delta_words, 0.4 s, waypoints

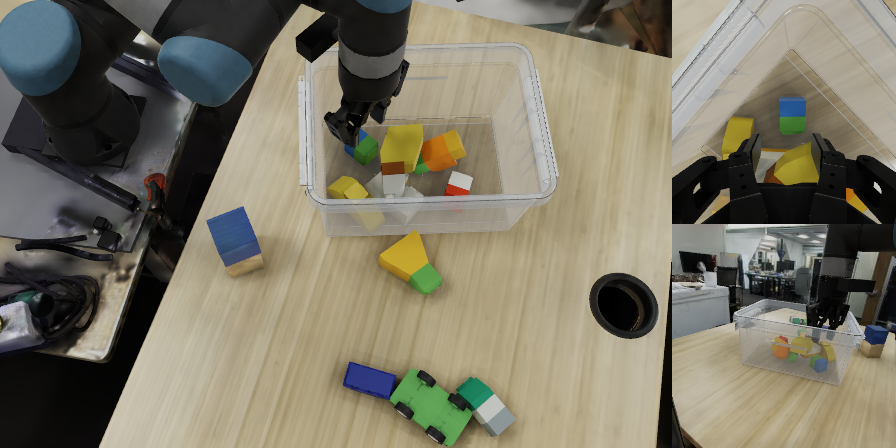R 40 697 444, 0 100 1, 69 -1 73, 46. Camera 800, 0 92 39, 100 0 0

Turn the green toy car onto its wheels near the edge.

R right 11 up 109 near 86 tipaway 0 open 24
